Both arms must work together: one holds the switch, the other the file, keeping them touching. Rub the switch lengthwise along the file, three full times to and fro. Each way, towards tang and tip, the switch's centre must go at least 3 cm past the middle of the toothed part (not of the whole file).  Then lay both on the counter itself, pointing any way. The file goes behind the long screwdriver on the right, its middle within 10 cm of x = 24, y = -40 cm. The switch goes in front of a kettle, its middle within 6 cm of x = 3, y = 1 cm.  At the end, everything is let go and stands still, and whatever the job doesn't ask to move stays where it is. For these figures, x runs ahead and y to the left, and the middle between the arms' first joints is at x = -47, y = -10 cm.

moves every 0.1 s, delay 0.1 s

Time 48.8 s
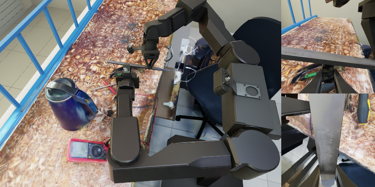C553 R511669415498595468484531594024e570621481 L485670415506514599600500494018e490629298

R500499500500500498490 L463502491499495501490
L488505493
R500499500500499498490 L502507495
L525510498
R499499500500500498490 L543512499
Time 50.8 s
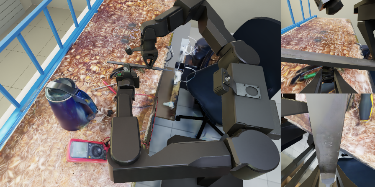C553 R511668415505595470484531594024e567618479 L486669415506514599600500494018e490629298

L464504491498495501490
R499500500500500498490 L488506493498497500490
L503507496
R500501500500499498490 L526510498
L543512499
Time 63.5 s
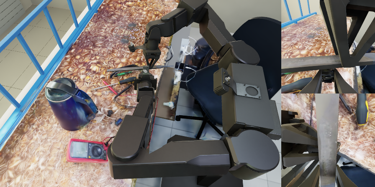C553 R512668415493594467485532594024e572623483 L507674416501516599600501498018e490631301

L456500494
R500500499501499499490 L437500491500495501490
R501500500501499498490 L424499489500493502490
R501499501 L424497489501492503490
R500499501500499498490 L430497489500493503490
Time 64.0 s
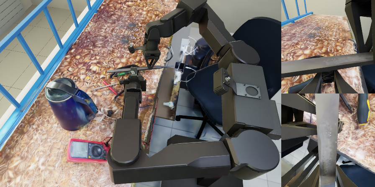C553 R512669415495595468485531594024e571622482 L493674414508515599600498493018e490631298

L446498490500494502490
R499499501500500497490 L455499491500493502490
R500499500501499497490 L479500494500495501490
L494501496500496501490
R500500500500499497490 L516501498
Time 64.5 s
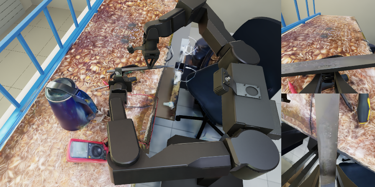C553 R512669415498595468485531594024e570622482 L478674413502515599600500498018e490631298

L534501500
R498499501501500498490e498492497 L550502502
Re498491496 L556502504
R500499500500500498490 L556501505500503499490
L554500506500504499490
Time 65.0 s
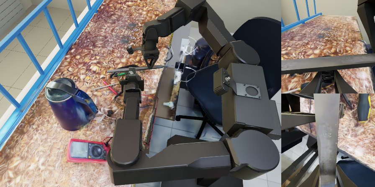C553 R512669415501595469485530594024e569620481 L493674414498516599600501502018e490631298

R500500500500499498490 L542499506500504499490
L531499504501503498490
L509500501
L496500499
L475500496
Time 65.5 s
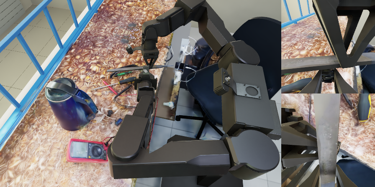C553 R512668415502595469485531594024e569620480 L507674416502516599600501498018e490631301

R500501499500500498490 L455501493
L437500491500495501490
R501501499500499498490 L424500489500493502490
R502500501500499497490e499494498 L424498489500492503490
Re499493497 L430498489500492503490
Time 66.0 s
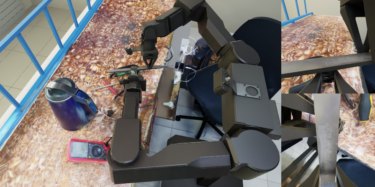C553 R511669415505595469485531594024e568619480 L493674414508516598600498492018e490631298

R499499501501500498490 L445497490500494502490
R499499500501499498490 L456499491500494502490
R499499500501499498490 L477500493500495502490
R500499500500499497490 L493501496500496501490
L516502498
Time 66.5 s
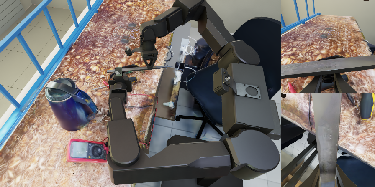C553 R512669415508595470485531594024e567618479 L478673413503515599600500497018e490631298

R499499501500500498490 L534502500
R499499500501499498490 L551502502
R498499500501499498490 L556502504
L556501505500503499490
R500499501500500498490 L555500506500504499490
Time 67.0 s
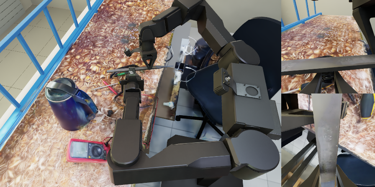C553 R511669415511595471485531594024e566617478 L493674414498516599600501502018e490631298

L544499506500504499490
Re500493497 L532499504501503498490
Re499493497 L508500501
L496500499
R500502499500499498490 L474501496
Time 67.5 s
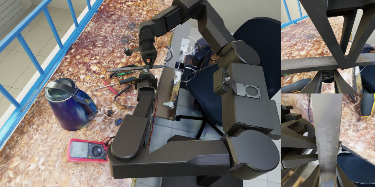C553 R512668415513595471485531594024e566615478 L507674416502516599600501498018e490631301

L454501493
R500502499 L436501491500495501490
R502502500500499498490 L423500489500493502490
R501501500500499497490 L425499489500492502490
R500500500501499497490 L431498489500493503490
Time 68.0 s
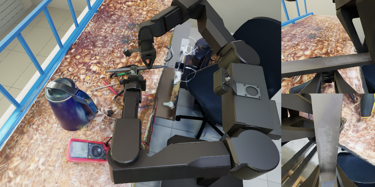C553 R511668415514595471485531594024e565615477 L493674414507515599600498493018e490631298

L447499490500494502490
R500500500500499497490 L455499491500493502490
L472500492500496501490
L481501494500496501490
L486501494500497501490
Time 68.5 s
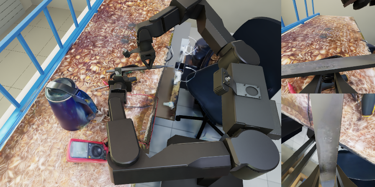C553 R511668415517594472484531594024e564614476 L478673413504515599600499496018e490631298

L489501494
L488501495500497501490
L488501495500497501490
L489501495
L491502495
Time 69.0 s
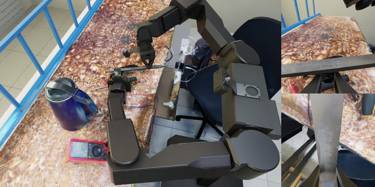C553 R511668415518594472484531594024e564614476 L477673412503515599600500497018e490631297

L496502497
L500502499
L502503500
L502502500
L502502500
L502502500
L501502500
L502502500
L502502500
L501501501
L501501501
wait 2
R497500507 L503503492
R493499513 L504506483
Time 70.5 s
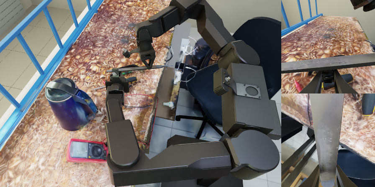C553 R511668415519594472484531594024e563614476 L475673411501515599600501498018e490631295

R484500524502501501490 L507509470496499499490
R478501533504501501490 L507513461491498499490
R472503540506500501490 L512513455482499499490
R468501546509498502490 L513514454475499498490
R463498545510498504490 L513509454474499499490
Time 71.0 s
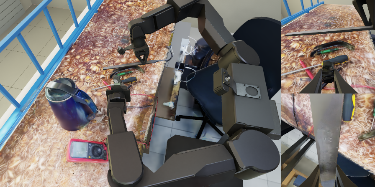C553 R503671427521595478478527594024e562612474 L477675396499532595600501501018e493625284

R463500544510498503490 L511510454474498499490
R464504545509498503490 L509512454474498498490e514481476
R463504545510499504490 L507513456474498497490e512487479
R463505544509499504490 L504509462477497496490
R464511542509498502490 L503505467477498499490
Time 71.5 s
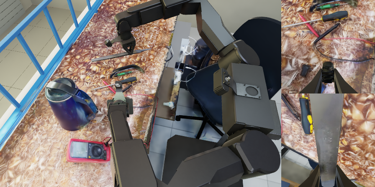C553 R486672447516599495467510594024e553606466 L479680373496572569600500506018e500612273

R466519542509498501490 L500509468475498499490
R466519542510498502490 L500519468474497496490e499498505
R465519541510497504490 L496522475474497496490e493506512
R465520539511497505490 L493517484477497496490
R468526536513496505490 L491512495478498497490
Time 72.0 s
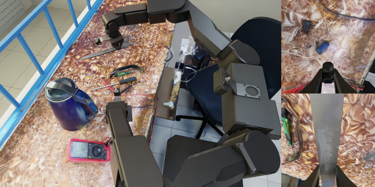C553 R468680464510599513456493590024e539614458 L478686355497596528599500511018e502607275

R471531533514494506490e477532486 L489517494476498497490e487509533
R481534524508498503490e482534491 L486524490480498498490e486518525
R488535510498502502490 L488530496488498498490
R492527507 L492527500494499499490
R495521505 L495528504
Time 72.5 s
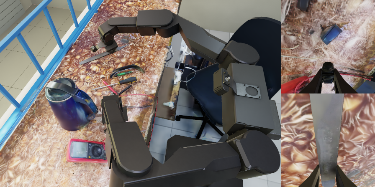C553 R458698475504596527451479584024e529628451 L474694351500600496599500513018e497611286

R498514504 L498528498e491526499
R500512504 L500526495498498498490e492526497
R501511503e501511503 L503516502501499497490
R501509502e501510504 L498503505
R500507498 L497502504
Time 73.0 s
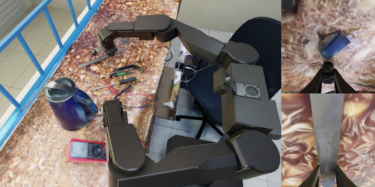C553 R457704476503596528451477584024e527633449 L474705351501600492599500513018e494618289

R501504502 L498503504
R501502503 L499503504e498510496
R501500503 L499503504e498510496
R501501503 L501503504503498498490
R501501503 L501503502502498499490
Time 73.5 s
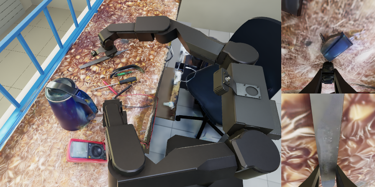C553 R457705475503596527451478584024e527634450 L473705351500600492599501512018e494619289

R501501503 L500502502
R501500504 L502503501
R501500503 L502503501
R501500502 L502503501
L502503501
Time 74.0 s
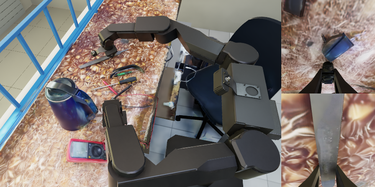C553 R456705475503596527451477584024e527634450 L473705351500600493599501513018e493620288

L502502501
R501502501 L502502499
R501503501 L502502496
R501503501500501499516 L502502496501500499515
R501502501500500499516 L502502497500500499515
R499500500500500500515 L503502498500501499514
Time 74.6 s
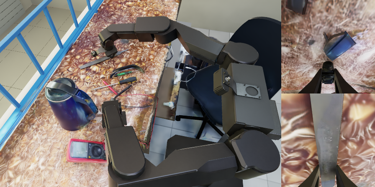C553 R457706476503596527452478585031e527635450 L472705351500600494599501514024e494620287

L503500500
hold
R500501498
R500501498 L502499500
R500501498
hold
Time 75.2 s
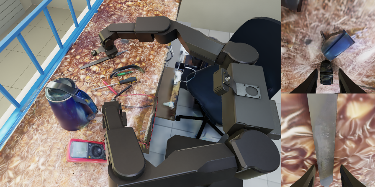C553 R457706476503596527452478585039e527635450 L473705350501600494599500513032e494620287

R500494499 L501492501
R500486498 L501485501
R498471494 L505471501
R496456491 L508458501
R494450489499500504500 L511455501
R496456489499500503500 L515462499
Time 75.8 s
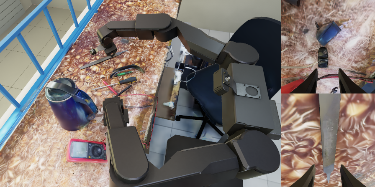C553 R457697473505596528451478584039e527631450 L476696349502600493599499513032e496616284

R500476494 L512479499e509480497
R500490498 L505490501e505487502
R501495501 L499498499
R501495502 L500504497
R501495503 L501504497
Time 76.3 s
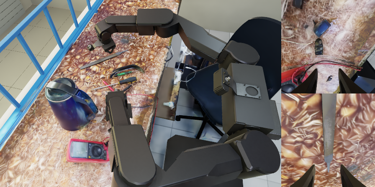C553 R456690470504596528451478584039e529626451 L479687350500600497599501513032e499609281

R501495503 L500504496
R501495503 L500504496
R500495502 L499502498
R499496500
hold
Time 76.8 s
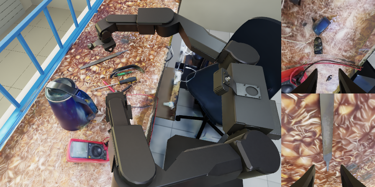C553 R456689471504596527451478585039e529625451 L479688349501600495599500513032e499609281

hold
hold
hold
hold
hold
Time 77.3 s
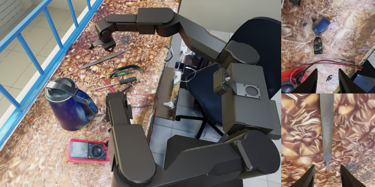C553 R456688471504596527451478585039e529625451 L479688349501600495599500513032e499609282

hold
hold
hold
hold
hold
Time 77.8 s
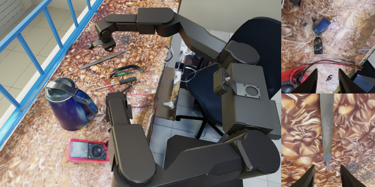C553 R456688471504596527451478585039e529625451 L479688349501600495599500513032e499609282

hold
hold
hold
hold
hold
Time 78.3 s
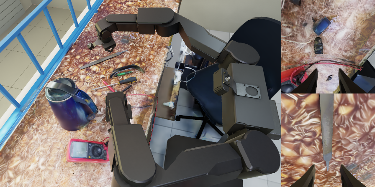C553 R456688471504596527451478585039e529625451 L479688349501600495599500513032e499609282

done
